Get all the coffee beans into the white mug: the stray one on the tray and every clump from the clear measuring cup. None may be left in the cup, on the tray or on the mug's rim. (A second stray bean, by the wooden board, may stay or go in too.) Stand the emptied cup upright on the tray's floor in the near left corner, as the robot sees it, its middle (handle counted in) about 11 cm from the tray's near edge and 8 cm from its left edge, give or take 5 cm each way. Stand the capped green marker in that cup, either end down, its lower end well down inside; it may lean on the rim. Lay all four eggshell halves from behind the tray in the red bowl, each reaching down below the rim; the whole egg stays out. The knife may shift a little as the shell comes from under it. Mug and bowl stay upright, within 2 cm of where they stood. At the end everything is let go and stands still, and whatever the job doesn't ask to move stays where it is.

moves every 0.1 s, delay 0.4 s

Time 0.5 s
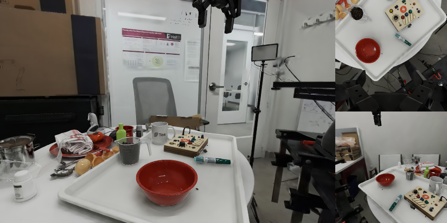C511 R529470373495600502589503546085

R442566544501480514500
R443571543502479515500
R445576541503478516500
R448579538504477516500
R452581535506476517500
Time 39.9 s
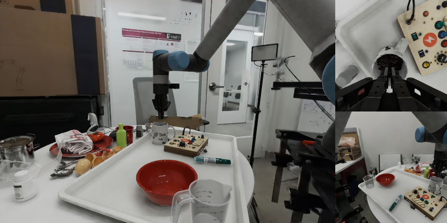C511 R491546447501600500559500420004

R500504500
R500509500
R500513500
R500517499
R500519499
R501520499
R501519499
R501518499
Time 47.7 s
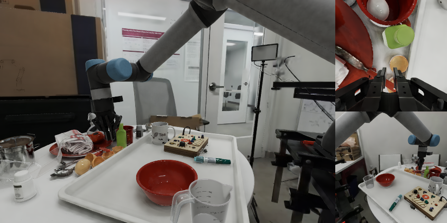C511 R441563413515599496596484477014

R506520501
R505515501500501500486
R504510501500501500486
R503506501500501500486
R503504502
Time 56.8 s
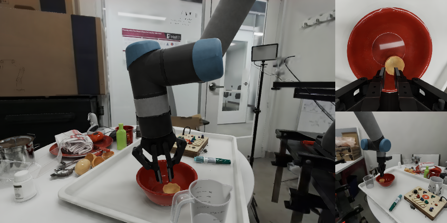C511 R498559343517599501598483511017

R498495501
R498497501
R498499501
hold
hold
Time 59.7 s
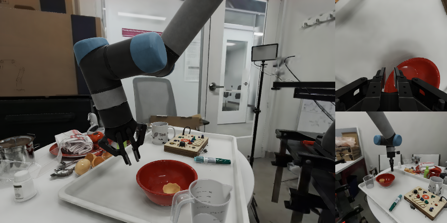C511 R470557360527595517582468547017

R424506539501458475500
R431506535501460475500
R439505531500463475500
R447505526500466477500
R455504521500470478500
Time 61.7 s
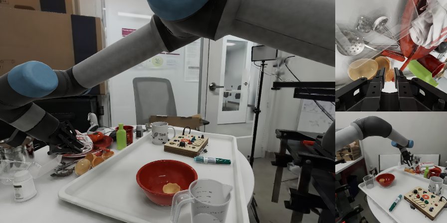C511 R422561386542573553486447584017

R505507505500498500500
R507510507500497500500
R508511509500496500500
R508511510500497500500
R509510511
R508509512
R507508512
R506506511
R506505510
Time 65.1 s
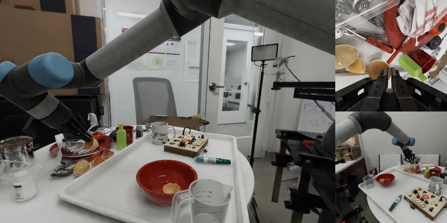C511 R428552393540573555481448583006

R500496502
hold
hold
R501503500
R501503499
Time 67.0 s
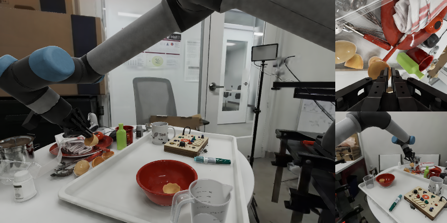C511 R429551393539574555480448583006

R546500463499479501495
R555498461499478502495
R564496459500477502495
R572493458500477501495
R579490459501477501495
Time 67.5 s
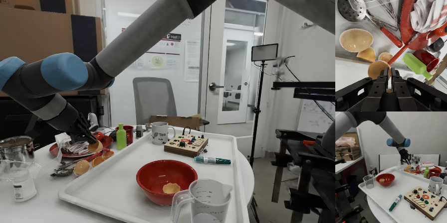C511 R437554385530575559468450580005

R583487460501477501495
R586485462502478501495
R586483465502479500495
R583482469502480500495
R577482473502482500495
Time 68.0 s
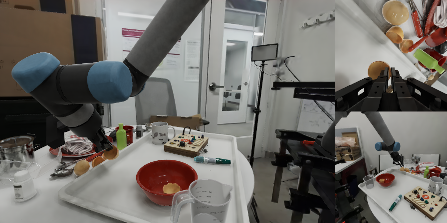C511 R460553371513576564449450570005

R568483478502485500495
R556484483502488500495
R541487488502491500495
R526490492502494501495
R515493496501497501495
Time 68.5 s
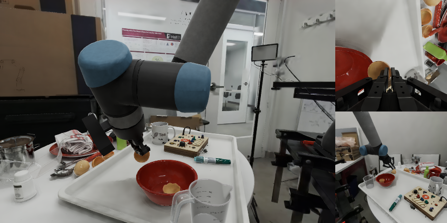C511 R484549361500575566436449557005

R507495498
R503496499
R501496500
R501497500
R500497500
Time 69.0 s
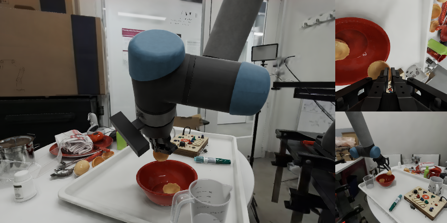C511 R492547359496574567433448553005

R500498500
hold
hold
hold
hold
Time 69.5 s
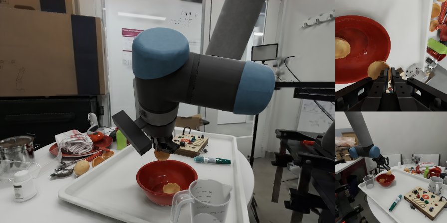C511 R492546359495574567433448553005

hold
R500506500
R500511500
R500516500
R500520500
R500522500
R499523500
R499523501
R499523501
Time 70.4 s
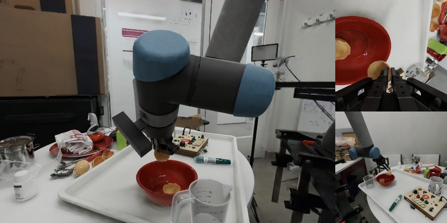C511 R492549359495574567433448553005

R499523501
R499524501
R499524501
R499524501
R499522501
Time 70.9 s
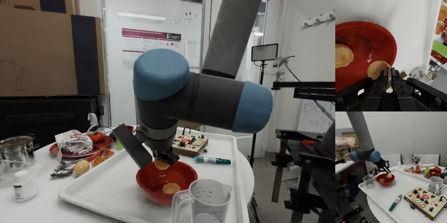C511 R492555359495574567433448552005

R500521501
R500515501500500499514
R500511501500500499512
R500507500500500500512
R500505500500500500512
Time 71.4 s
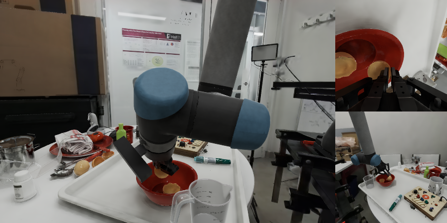C511 R492562359495574567433448552005

R500499497500500500507
R500494494
R500489493
R500484492
R500480494
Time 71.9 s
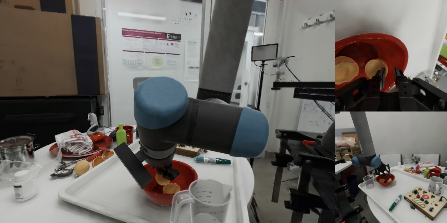C511 R492563359495574567433448552017

R501478496
R501477497
R501477498
R501477499
R501477499
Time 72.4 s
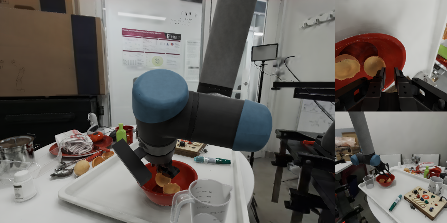C511 R492559357495574567432448552017

R501477500
R501476500
R501482500
R501487500
R501492500
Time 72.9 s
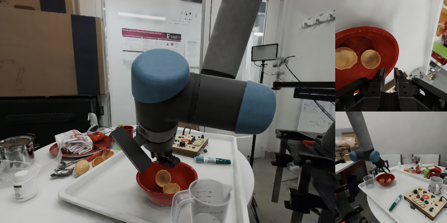C511 R492553357495574567432448552017

R501496500
R501498500
hold
hold
hold
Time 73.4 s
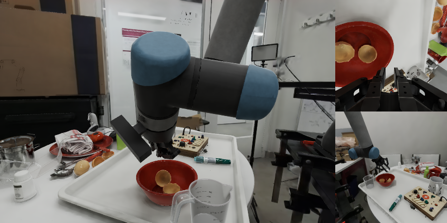C511 R492548357495574567433448552017

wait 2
R496503501499500500500
R484509504495498501500
R467519509489495503500
R446528516484491506500
R427535524480487510500
R411536533478482514500
R400534542479477518500
R397527549482473521500
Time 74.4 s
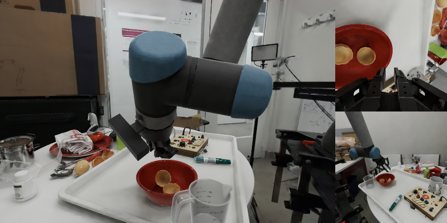C511 R488550358493577563432450554017

R402519554487471523500
R413511554492472523500
R429505549496475521500
R448502539499481516500
R467501527500488511500
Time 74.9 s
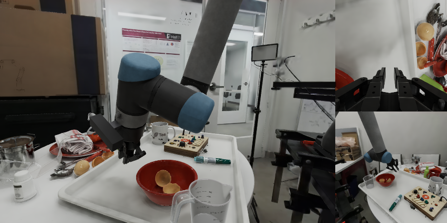C511 R458560370465585539429449548017

R481501516500493506500
R490502509500496503500
R495503505
R497503503
R498503502
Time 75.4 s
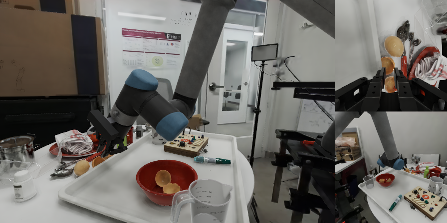C511 R443561380446579529430439537017

R499503502
R499502501
hold
hold
hold
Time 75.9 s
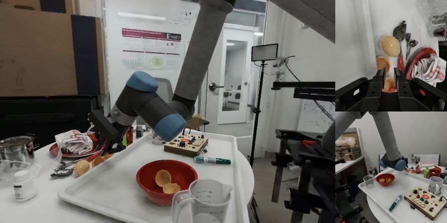C511 R442561382445578528430438535017

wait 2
R498503501500501500500
R495507502
R493511503500502500500
R491513504500503499500
R490514504
R491514504
R491513503
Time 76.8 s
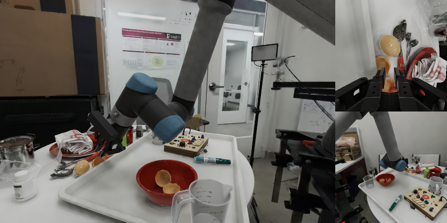C511 R441562382445578528430438536017

R492512502
R494509501500500500483
R497506500500500500483
R498504499500500500483
R499503498
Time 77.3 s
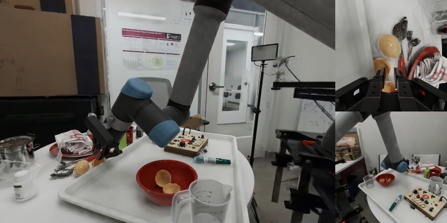C511 R438566384446579529431438537017

R500502498500500500492
R500502498500500500495
R498499501499500499495
R496495505499500499495
R496491506
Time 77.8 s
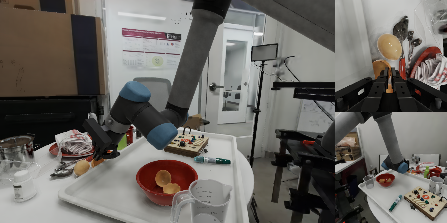C511 R438568384446579530431438537006

R496486506
R497481506
R497477505
R498475504
R499475503
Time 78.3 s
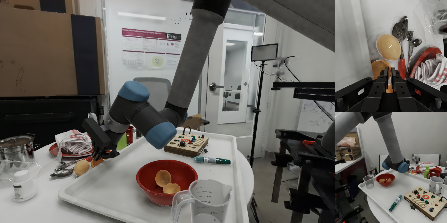C511 R437567385446579529430439538006

R500475503
R500475502
R500479502
R500484502
R500489502
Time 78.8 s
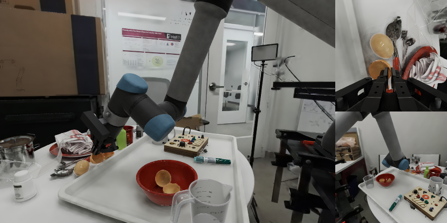C511 R436561385447579529430439538006

R501492502
R501494502
R501495501
R501497501
hold
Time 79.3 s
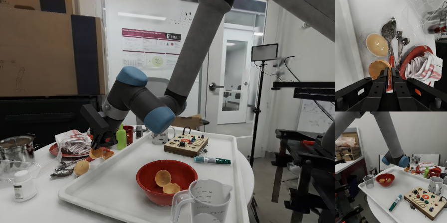C511 R436558386446579529430439538006

hold
hold
hold
hold
R503501497500499500495
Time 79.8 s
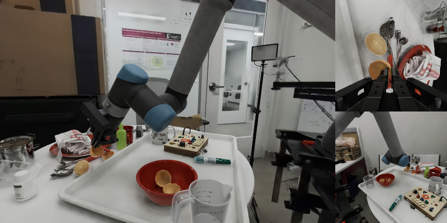C511 R436556386446579529430439538006

R514501490500497500495
R531500480500494500495
R551497467500490500495
R570493455500486500495
R587489443500483500495
R598484435500482500495
R604480429500481500495
R604476428500481500495
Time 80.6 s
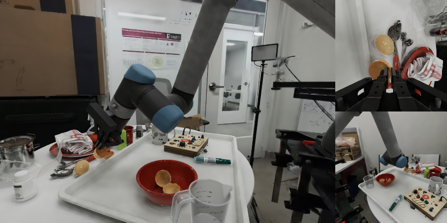C511 R447556379445579525427439533006

R597475432500483501495
R583476440501485501495
R563480454501489501495
R541486470501493501495
R523491483500496501495
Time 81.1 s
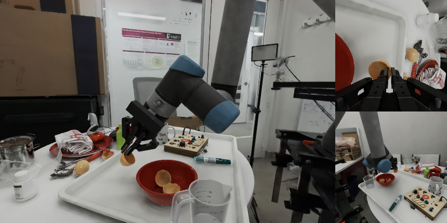C511 R477551358441580513422439518006

R512495491
R505497496
R502498498
hold
hold
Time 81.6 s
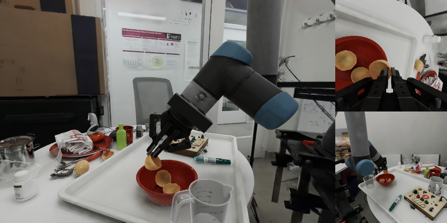C511 R490547349439579509422439512006

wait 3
R500506501
R500511501
R500516500
R500520500
R500522500
R500523500
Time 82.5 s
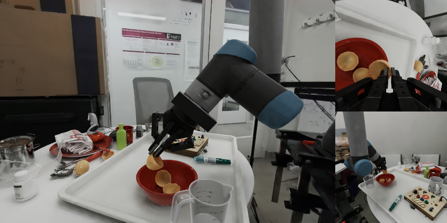C511 R490547349439579509422438512006

R500524500
R500524500
R500524500
R500524500
R500524500
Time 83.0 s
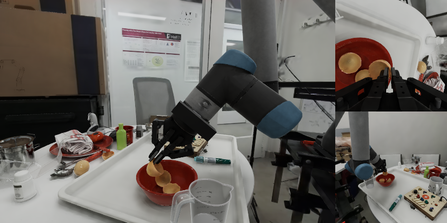C511 R490552349439579509422438512006

R500524500
R500522500
R500521500
R500516500500500499514
R500511500500500499512
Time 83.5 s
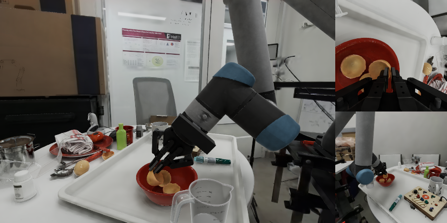C511 R490559349439579509422438512006

R500507500500500499512
R500505500500500500512
R503499499500500500507
R506495499
R507489499
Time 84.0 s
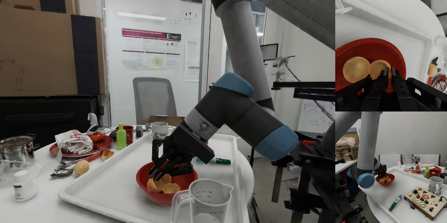C511 R490563349439579509422438512014

R508485499
R506481499
R504480499
R503479499
R502478499
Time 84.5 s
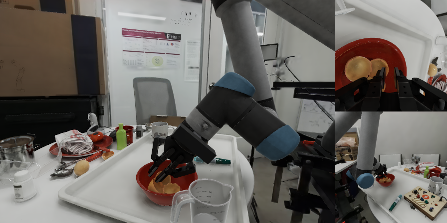C511 R492561348439579509422438512017

R501478500
R501478500
R501478500
R501478500
R501478500500500500495
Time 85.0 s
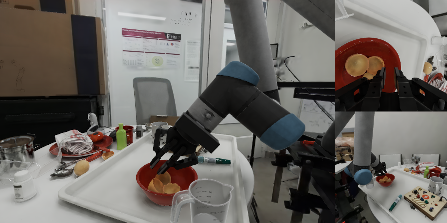C511 R492555348439579509422438512017

R501478500500500500495
R501478499500500499494
R501478499
R501484499
R501489499
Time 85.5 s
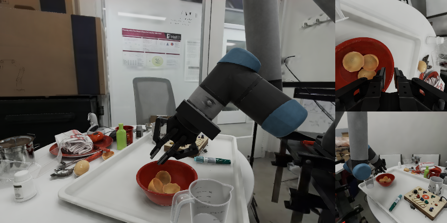C511 R492548348439579509422438512016

R501494499
R501497499
R501499499
hold
hold
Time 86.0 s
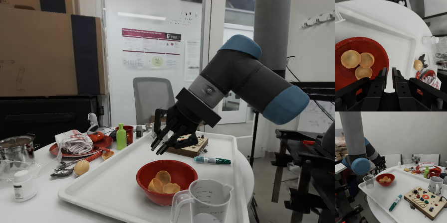C511 R492544348439579509422439512011

hold
hold
hold
hold
R499501501
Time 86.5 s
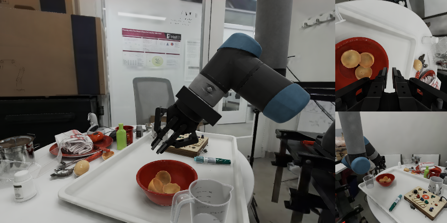C511 R492543348440579509422439512011

R495505505502498499500
R488510510504496496500
R479518517506493493500
R471525524508490490500
R463531530511486487500
R456535536512483484500
R450537540514480481500
R446538543515477479500
R442537545516474477500
R441534545516472476500
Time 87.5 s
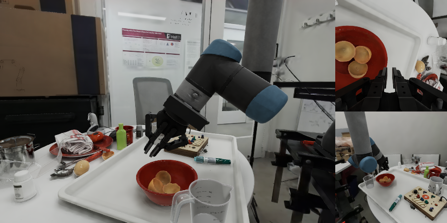C511 R483551356448585510415448497011

R440530545515470474500
R441526544514468473500
R443520542513467472500
R446514540512466472500
R449509537510466473500
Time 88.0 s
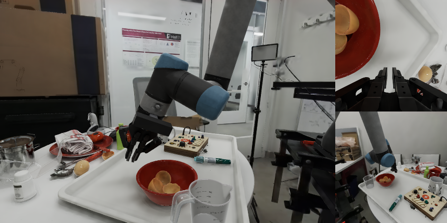C511 R468560368464592513410469470011

R453503534509466473500
R458499530507467474500
R462495526506469475500
R468492522504471477500
R473491519503474480500
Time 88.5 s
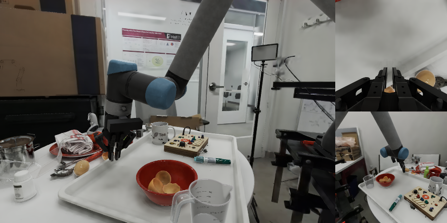C511 R452565380486598517422500438011

R478490515502478483500
R483492512501482486500
R488494508501487490500
R492497505500492493500
R495499503500495496500
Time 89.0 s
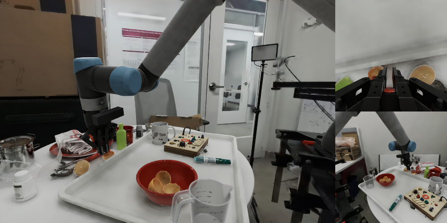C511 R442563387504598520447519418011

R497501502500497498500
R498502501
R499503501
R499503501
R499503501
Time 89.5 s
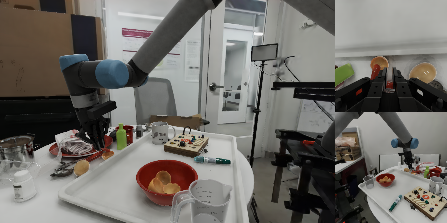C511 R439560389510597522458524413011

R499502500
hold
hold
hold
hold
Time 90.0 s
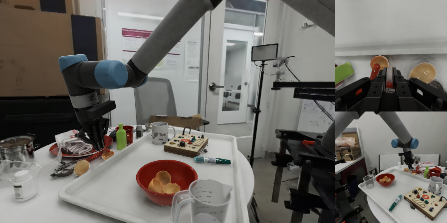C511 R439561390510597522459524412011

hold
R501504501
R502509502
R502514503
R503518504
R504520505
R505520506
R506516507
R506511507
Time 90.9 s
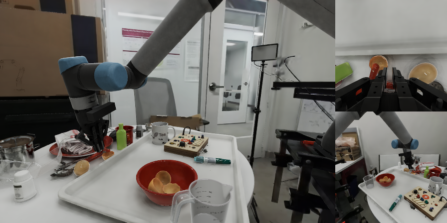C511 R438564390510597522459524412011

R506508507
R506506507
R505507506
R505509506
R504512505
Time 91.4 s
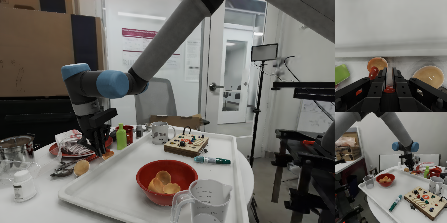C511 R439567392510597522459524412011

R504513505
R504511504500501499489
R504508503500501499489
R504505502500501499489
R503503502
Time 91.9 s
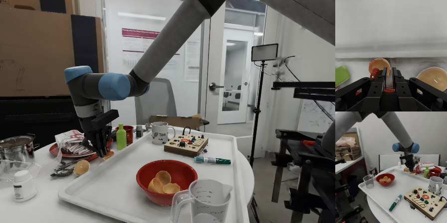C511 R440569393510597522459524412011

R502502502500500500495
R502502502500500500495
R500500498495500503495
R498499494489500506495
R496498490487500507495
